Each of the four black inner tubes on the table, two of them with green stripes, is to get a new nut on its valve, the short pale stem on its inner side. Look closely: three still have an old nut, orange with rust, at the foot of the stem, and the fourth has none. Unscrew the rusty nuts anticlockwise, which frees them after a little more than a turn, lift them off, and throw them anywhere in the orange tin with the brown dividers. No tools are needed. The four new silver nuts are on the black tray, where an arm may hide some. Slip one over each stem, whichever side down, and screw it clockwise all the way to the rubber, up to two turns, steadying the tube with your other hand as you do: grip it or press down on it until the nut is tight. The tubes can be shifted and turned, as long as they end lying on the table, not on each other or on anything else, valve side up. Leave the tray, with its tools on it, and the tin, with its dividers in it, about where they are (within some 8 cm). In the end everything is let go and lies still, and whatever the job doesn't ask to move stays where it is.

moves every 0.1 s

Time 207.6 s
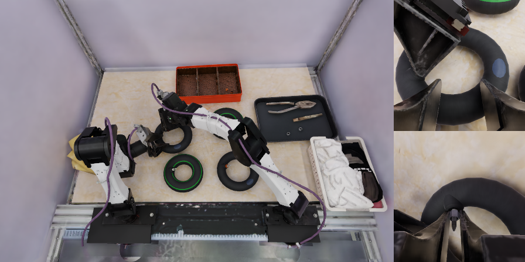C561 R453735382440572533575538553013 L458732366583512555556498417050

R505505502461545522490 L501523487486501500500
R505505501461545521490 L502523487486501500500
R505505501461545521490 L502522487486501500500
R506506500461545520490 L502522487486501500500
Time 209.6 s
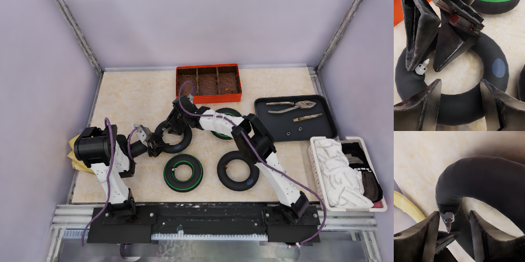C561 R455735383440572536567569473039 L458733366582512555556498417050

R491494499538456480500 L502522487486501500500
R492503495538455477500 L502522487486501500500
R493512492537454475500 L501522487486501500500
R494515492537454474500 L502522487486501500500
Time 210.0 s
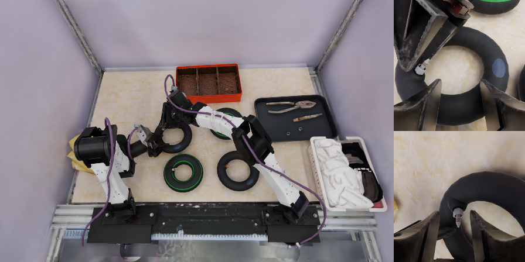C561 R454732383440571537580556524039 L458733366582512555556498417050

R494513494537454475500 L502523487486501500500
R494510496538454476500 L502522487486501500500
R493507497538454477500 L501522487486501500500
R493506498534459480495 L501522487486501500500
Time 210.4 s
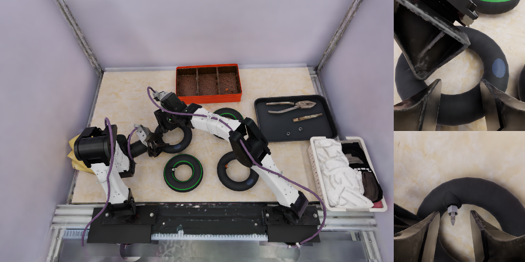C561 R453733381441572536570524568039 L458733366582512555556498417050

R492506498531463482495 L502522487486501500500
R493506500521474488500 L502522487486501500500
R493505501514482492500 L502522487486501500500
R493505501507489496500 L501522487486501500500
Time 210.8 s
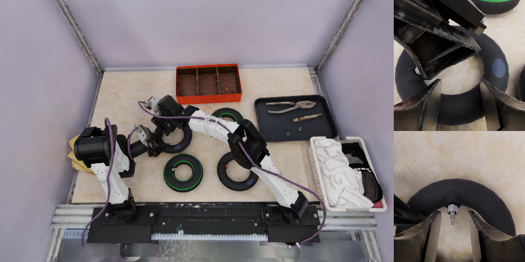C561 R453733381441572536553502584035 L458733366582512555556498417050

R493505501504493498500 L502522487486501500500
R492505500502494499500 L502522487486501500500
R492504500502495500500 L502522487486501500500
R492504499501496500500 L501522487486501500500
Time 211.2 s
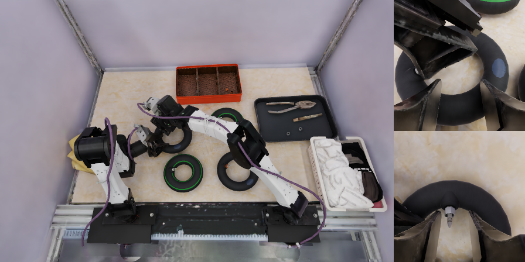C561 R453733382441572536551499586035 L458733366582512555556498417050

R494503498 L501522487486501500500
R495500498 L502522487486501500500
R496498497 L502522487486501500500
R498498497 L502522487486501500500
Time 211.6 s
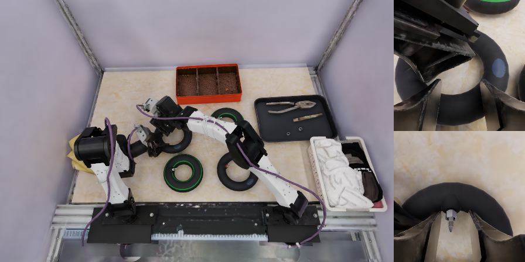C561 R452735382441572535549497587035 L458733366582512555556498417050

R498498498 L501522487486501500500
R499498499 L501522487486501500500
L502522487486501500500
L502522487486501500500
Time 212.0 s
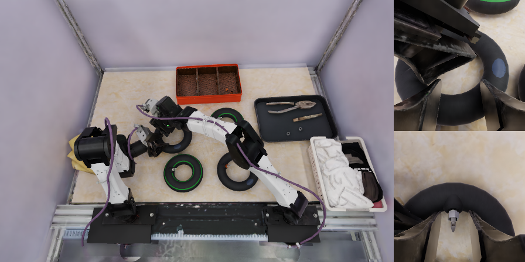C561 R452735381440572535549498587035 L458733366582512555556498417050

L502522487486501500500
L501522487486501500500
L502522487486501500500
L502522487486501500500
L502522487486501500500
L501522487486501500500
L501522487486501500500
R500499500500500500465 L502522487486501500500
R500499500500500500465 L502522487486501500500
R500498501500500500478 L502522487486501500500
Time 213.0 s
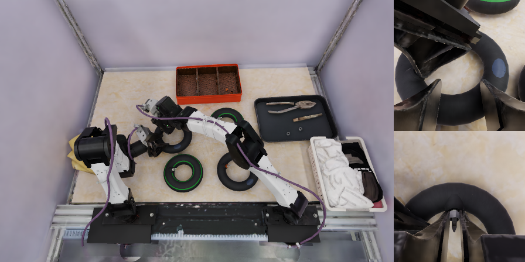C561 R452735381440572534548498588012 L458733366582512555556498417050

R500499501500501500489 L501522487486501500500
R500499501500500500489 L502522487486501500500
R500499501500500500489 L502522487486501500500
R501500501494506504490 L502522487486501499500
R501501500488512507490 L501522487486501500500
R502501501479523512490 L501522487486501500500
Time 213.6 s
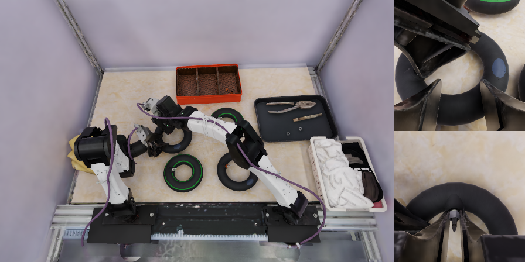C561 R452735381440572535553504585012 L458733366582512555556498417050

R502502501471531516490 L502522487486501500500
R503502500466536519490 L502522487486501499500
R503503499463539521490 L502522487486501499500
R504504500461541522490 L502522487486501499500
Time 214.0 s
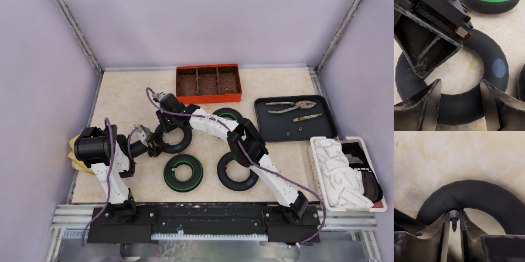C561 R452735381441573535572529563012 L458733366583512555556498417050

R504504499461542523490 L502522487486501499500
R505503499461542522490 L502522487486501500500
R505504499460543522490 L502522488486501500500
R505504498460543522490 L502523487486501500500
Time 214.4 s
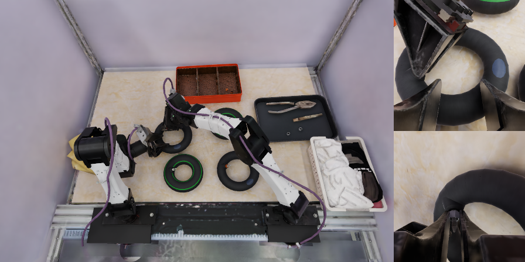C561 R453735382440572534579561511012 L458733366583512555556498417050

R505504498460543522490 L502522487486501500500
R505504498464539519490 L501522487486501500500
R504504498468534517490 L502522487486501500500
R504503498477523511490 L501522487486501500500
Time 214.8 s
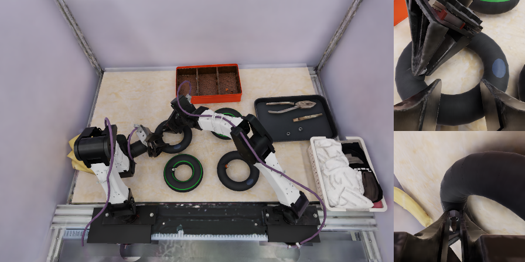C561 R453736382439572533563570465012 L458733366583512555556498417050

R505503499486515507490 L502522487486501500500
R504503499492509504528 L502522487486501500500
R504502499495506502528 L502522487486501499500
R504502500497504501525 L502522487486501500500
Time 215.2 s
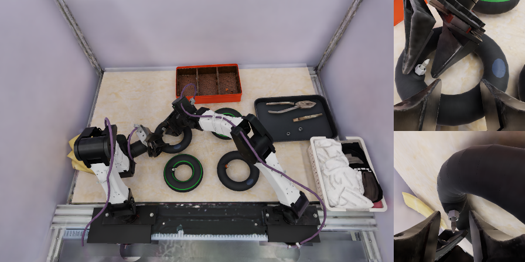C561 R453736382439572532556568453038 L458733366583512555556498417050

R504502500 L501522487486501500500
R504501500 L502522487486501500500
R504500500 L502522487486501500500
R502496502 L502522487486501499500
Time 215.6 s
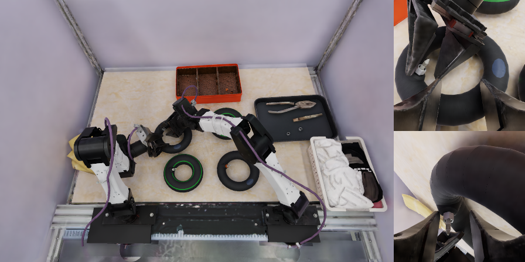C561 R454738381439573532555568451039 L458733366583512555556498417050

R500494502507494497500 L502522487486501499500
R498493503513487493500 L501522487486501500500
R496492503523476488500 L502522487486501500500
R496491504531467484500 L502522487486501500500
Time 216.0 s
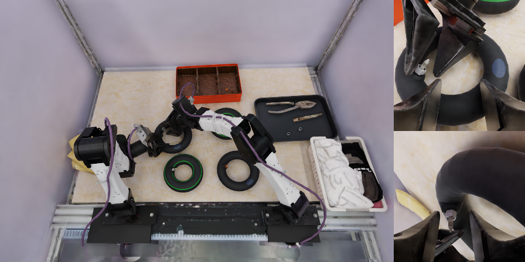C561 R454735382438571533562570465039 L458733366583512555556498417050

R495495503536461481500 L502522487486501500500
R497505499537459477500 L502522487486501500500
R497514496537458475500 L501522487486501500500
R497520494538457474500 L501522487486501499500
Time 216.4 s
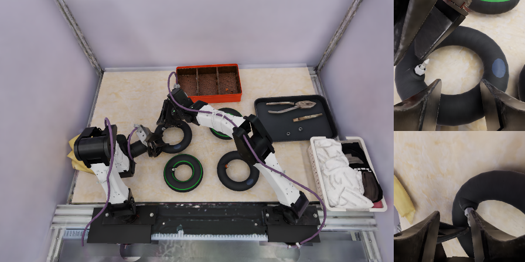C561 R452728384436568536576564514039 L458733366583512555556498417050

R499526493537456472500 L501522487486501499500
R500527493537457472500 L502522487486501500500
R500525495538457472500 L502522488486501500500
R500522496538457473500 L502523488486501500500
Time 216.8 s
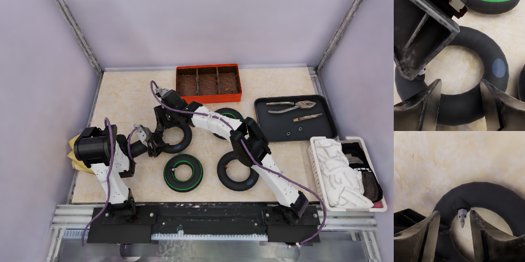C561 R451729382437569535571535561039 L458733366583512555556498417050

R499520497535461476496 L502522487486501500500
R498519499531465479500 L502522487486501500500
R499519500521476484500 L502522487486501500500
R500519501513485488500 L501522487486501499500
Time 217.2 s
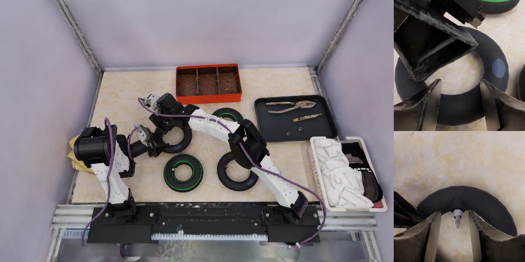C561 R451730381437570535552505585036 L458733366583512555556498417050

R500518501506492492500 L501522487486501499500
R500518500503495494500 L501522487486501500500
R499518499501496495500 L502522487486501500500
R499518499501497495500 L502522488486501500500
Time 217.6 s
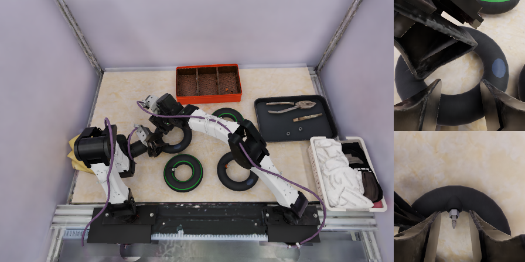C561 R451731382438570535549500587036 L458733366583512555556498417050

R499516498500498496500 L502522487486501500500
R499511498500498497500 L502522487486501500500
R498503498 L501522487486501500500
R497497499 L502522487486501499500
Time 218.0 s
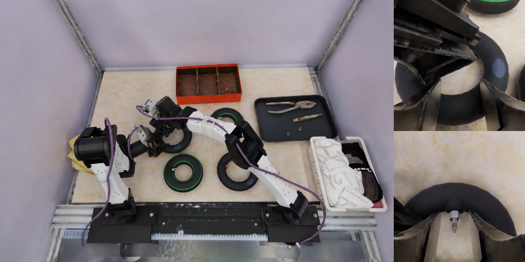C561 R451736381440573533547499588036 L458733366583512555556498417050

R498495501 L502522487486501499500
R499497500 L502522487486501500500
L502522487486501500500
L502522487486501500500
L502522487486501499500
L501522487486501499500
R500499500500501501465 L501522487486501500500
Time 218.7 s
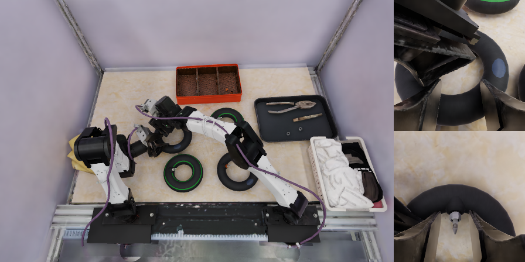C561 R451735381440572533547498588030 L458733366583512555556498417050

R500499500500501501465 L502522487486501500500
R500499500500501501478 L502522488486501500500
R500501500499500500488 L502522487486501499500
R500501500499500500488 L502522487486501499500
R500501500500500500488 L502522487486501499500
R501502501494507503490 L502522487486501500500
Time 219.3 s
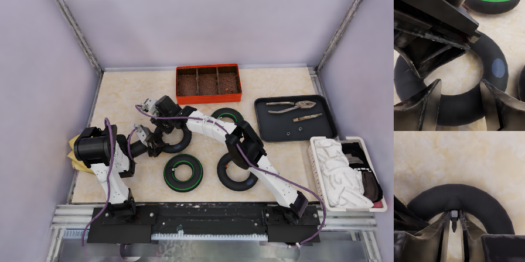C561 R451734381440572534547498588013 L458733366582512555556498417050

R502504502487514506490 L502522487486501500500
R504504503478525512490 L502522487486501499500
R505504503470533516490 L502522487486501499500
R504505502465537519490 L502522487486501499500
